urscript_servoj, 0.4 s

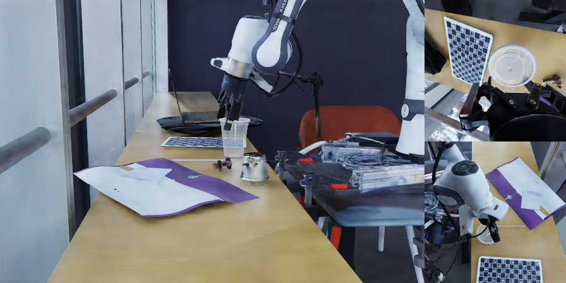R joints -16 23 -12 -136 -8 177 -31, 514 -274 105, 24 -20 -95, -18 95 -25, 85. Camera 625 1153 323, -5 -98 -19, -100 5 0
servoj([-0.2826, 0.4039, -0.2041, -2.3652, -0.1392, 3.0884, -0.5342])
rq_move(6)

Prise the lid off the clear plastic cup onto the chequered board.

servoj([-0.2874, 0.4198, -0.1827, -2.3944, -0.1273, 3.1000, -0.5274])
rq_move(35)
